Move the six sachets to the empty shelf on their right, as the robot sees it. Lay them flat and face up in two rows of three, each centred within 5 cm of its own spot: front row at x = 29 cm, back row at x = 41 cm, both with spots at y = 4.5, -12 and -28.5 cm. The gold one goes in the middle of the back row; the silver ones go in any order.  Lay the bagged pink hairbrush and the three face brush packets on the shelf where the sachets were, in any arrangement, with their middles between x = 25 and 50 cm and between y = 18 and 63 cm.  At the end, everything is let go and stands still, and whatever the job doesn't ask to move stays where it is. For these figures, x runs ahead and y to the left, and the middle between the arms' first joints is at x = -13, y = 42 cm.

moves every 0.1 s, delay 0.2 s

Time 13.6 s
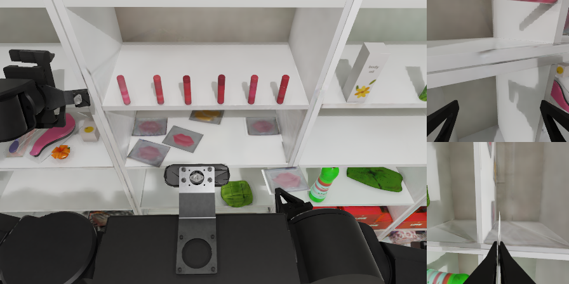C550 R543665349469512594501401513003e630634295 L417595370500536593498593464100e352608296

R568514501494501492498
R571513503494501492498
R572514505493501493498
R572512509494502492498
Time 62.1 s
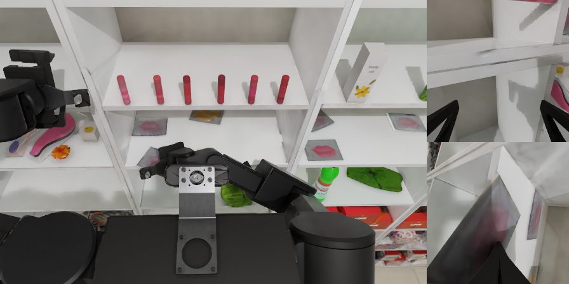C550 R460678382450563559478424562000e558672354 L417595370500536593498593464100e352608296

R504510496
R503510497
R503510498
R503510497
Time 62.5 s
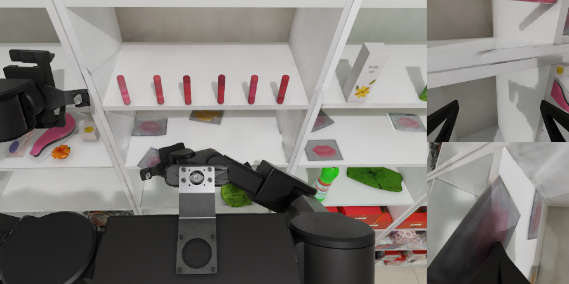C550 R461678381449563559478424561000e558673354 L417595370500536593498593464100e352608296

R503506498
R502503498
R502492497500499499500
R501482496502498500500
R507482487511493502500
R513485478519488505500
R520491468520487505500
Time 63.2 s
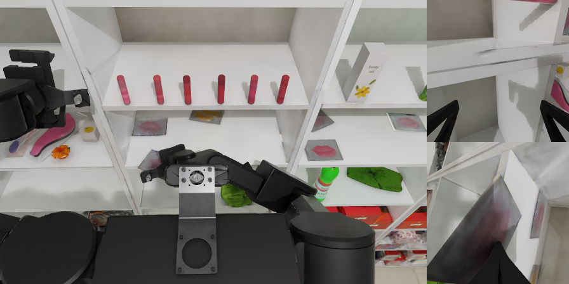C550 R462677379449563559475424560000e560673353 L417595370500536593498593464100e352608296

R518498462517488504500
R512497466516489506514
R510497473516492509509
R507507484514496511526
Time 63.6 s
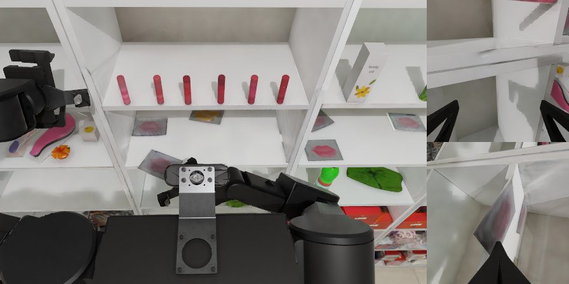C550 R469675370436542565473409532001e573674347 L417595370500536593498593464100e352608296

R502516489512498513518
R493516504508499509515
R486515517503500503505
R483502524504502503500
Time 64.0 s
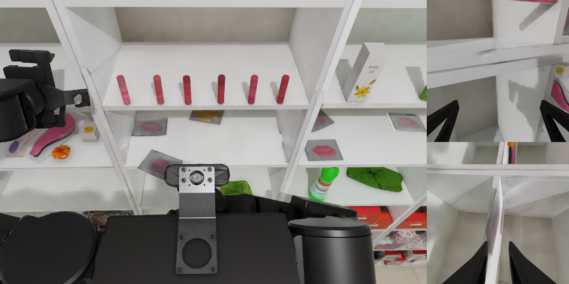C550 R470676364427515567489401510026e582678338 L417595370500536593498593464100e352608296

R479491522504501504500
R484489518503500503500
R490487516504501503500
R495488511503501503472
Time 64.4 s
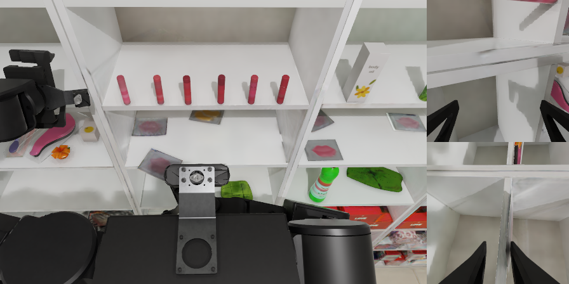C550 R465682369427513567490401509028e578680337 L417595370500536593498593464100e352608296

R496488508503500502472
R496488507502500502484
R499499508
R500499507
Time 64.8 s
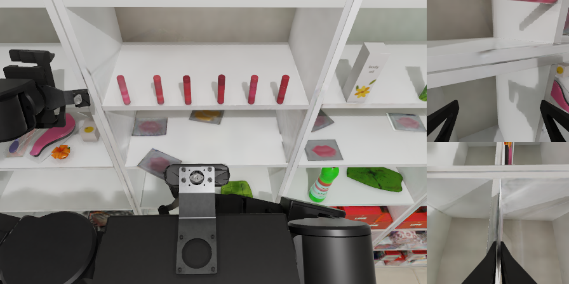C550 R463678370427508567495400506004e576680339 L417595370500536593498593464100e352608296

R500499507
R500497506
R500495504
R500488500
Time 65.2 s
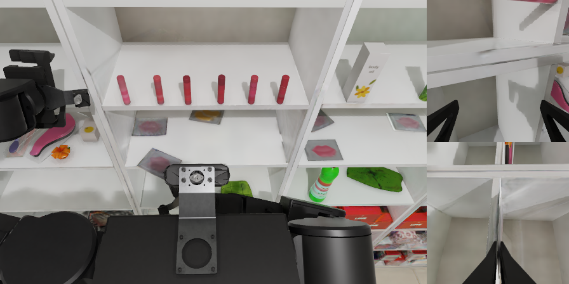C550 R463678371427509567494400506004e576680339 L417595370500536593498593464100e352608296

R500481497
R499478495500500500497
R498477493
R497480494502498503497
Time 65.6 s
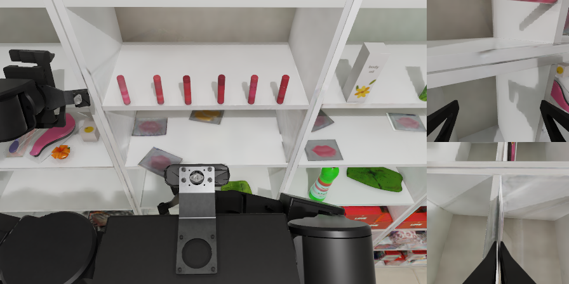C550 R463677371428512568491401508004e575679341 L417595370500536593498593464100e352608296

R497482496502498504497
R498484498502499503497
R498484498502499503497
R498484498502499504497
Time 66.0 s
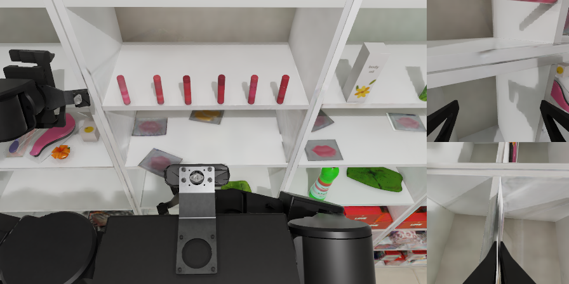C550 R463676370428515568489401509003e575679341 L417595370500536593498593464100e352608296

R498484498502499504497
R498487498502499503497
R498491499
R499495499
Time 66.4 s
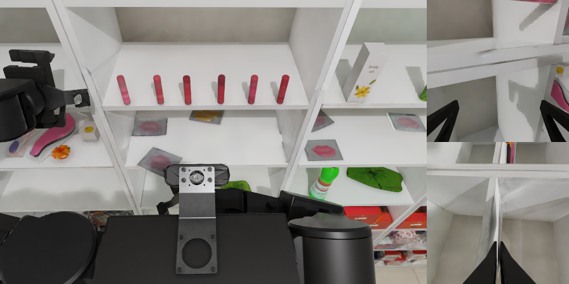C550 R463674370428513568490401509003e575678342 L417595370500536593498593464099e352608296

R499498500
R500498500
hold
hold
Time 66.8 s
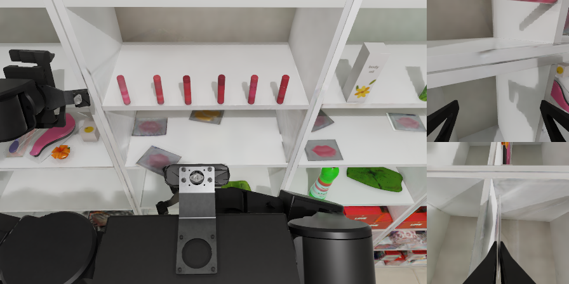C550 R463673370427512568491401508003e575678342 L417595370500536593498593464099e352608296

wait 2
R507500497
R514499494500501499498
R535501486499503498498
R551503479498504498498
R562505472498504498498
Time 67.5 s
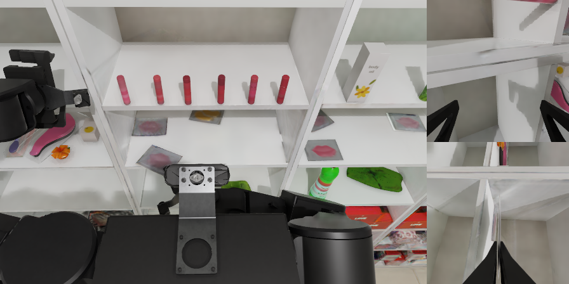C550 R465670368427510568493400507003e578677340 L417595370500536593498593464099e352608296

R564505467497503499498
R565504467497503498498
R565505467496504497498
R564505469496504497498
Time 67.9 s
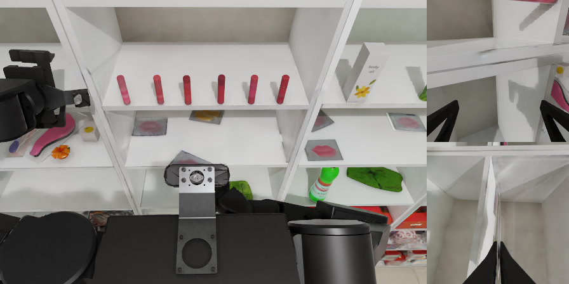C550 R489669361431511572492401507003e599669329 L417595370500536593498593464099e352608296

R564505470496504497498
R566507475496506496498
R566508477496507496498
R567509481495507495498
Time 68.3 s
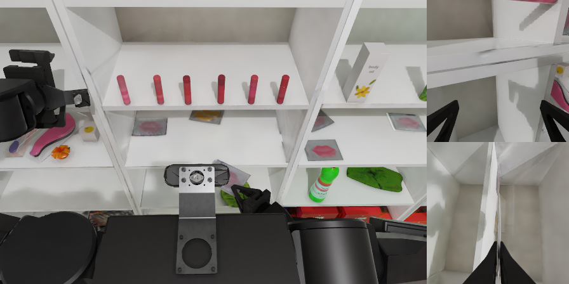C550 R514668352436511576493401509003e621649312 L417595370500536593498593464099e352608296

R568513484494507494498
R571515488495508493498
R571517488494509493498
R573517491493510493498
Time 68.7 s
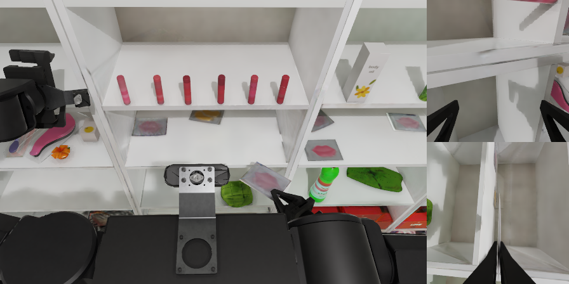C550 R539664347443511582496401510003e632621301 L417595370500536593498593464099e352608296

R574516493493510493498
R575515496494511493498
R577514498494512493498
R575512501494511494498
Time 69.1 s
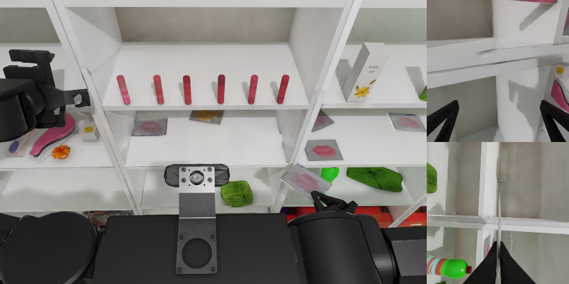C550 R565665347455514588496401514003e631600299 L417595370500536593498593464099e352608296

R574511504494511494498
R570509507495512494498e494485512
R567507509496512495498e495488513
R562504514496511495498
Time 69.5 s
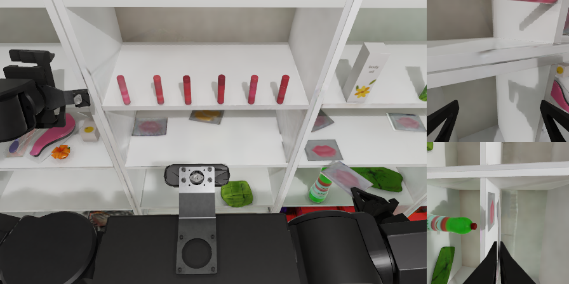C550 R593666351471519594498402519003e630591300 L417595370500536593498593464099e352608296

R560502518497511495498
R558500522498511496498
R558501524498511496498
R557499527498511496498
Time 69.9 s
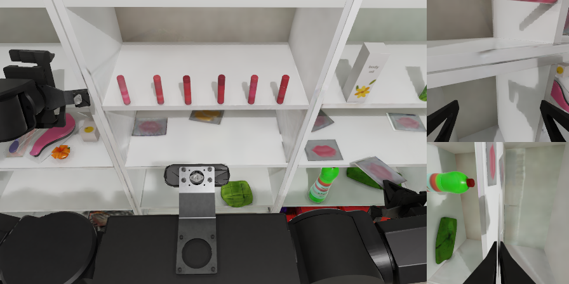C550 R617667359489523597501403523003e628588302 L417595370500536593498593464099e352608296

R556496530500512497498
R554495533501512497498
R552499531500511498498
R550499530501510498498
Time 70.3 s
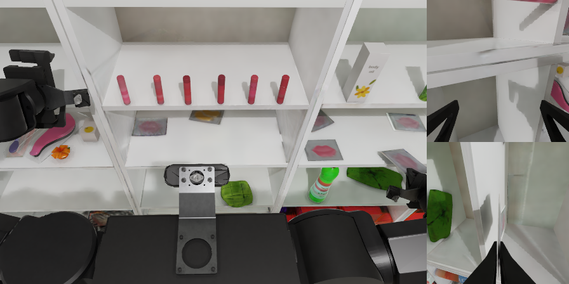C550 R637668370505527596503404527003e628588301 L417595370500536593498593464099e352608296

R549499531501510497498
R540503527500507498498
R531504524500504499498
R521503516
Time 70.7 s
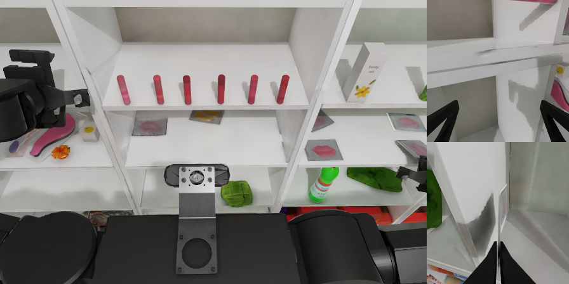C550 R653670382517529594506404528003e630594298 L417595370500536593498593464099e352608296

R515500509
R509502501496501499514
R506503498493501500505
R504503495488500501512
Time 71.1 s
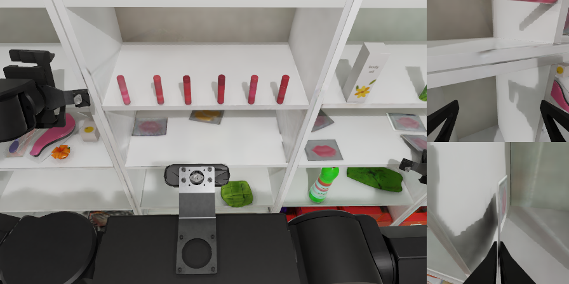C550 R658672388519530594507405529004e632600297 L417595370500536593498593464099e352608296

R504501494483500502507
R503494490486500501512
R500492486491500501508
R497498479494500500505
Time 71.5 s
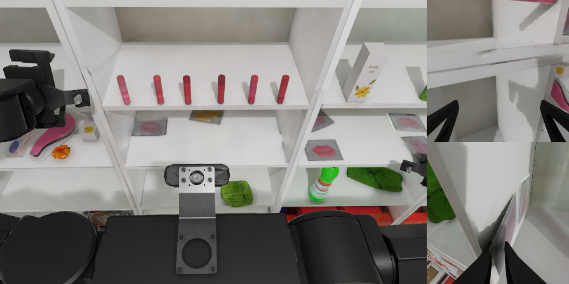C550 R659676386517548586511412547016e631596297 L417595370500536593498593464099e352608296

R497504474496500499500
R497508477496500499500
R499506482496500499500
R501503489497500499500
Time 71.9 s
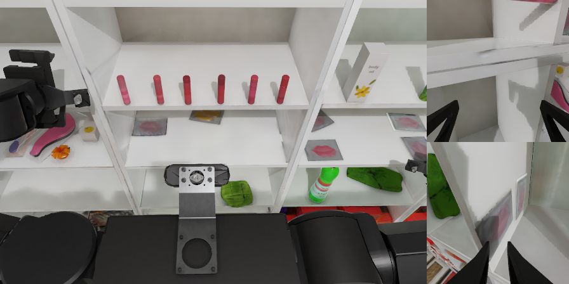C550 R657673381517551585511414549021e629589297 L417595370500536593498593464099e352608296

R503502492497500499500
R504502494
R504502494
R505502494
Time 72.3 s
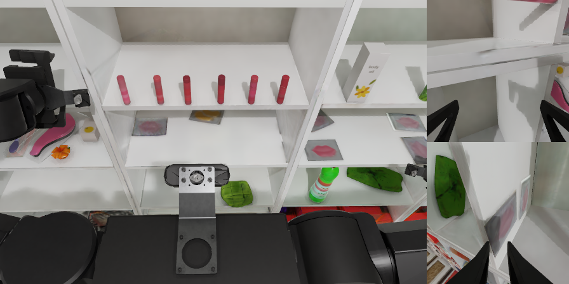C550 R656674379516551584511414550021e629587297 L417595370500536593498593464099e352608296

R505502494497501499500
R504501495
R503502496
R502503497
R501503498
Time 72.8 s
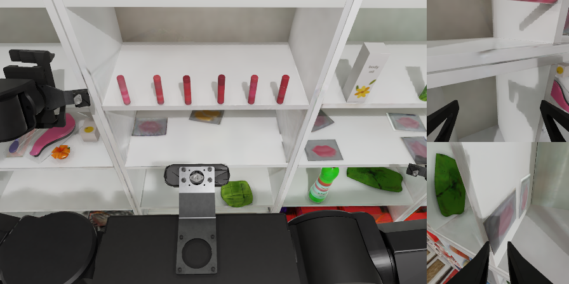C550 R657673378516552584511415551021e629587297 L417595370500536593498593464099e352608296

R500502499
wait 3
R499497496
R499495493
R484492489502501503500
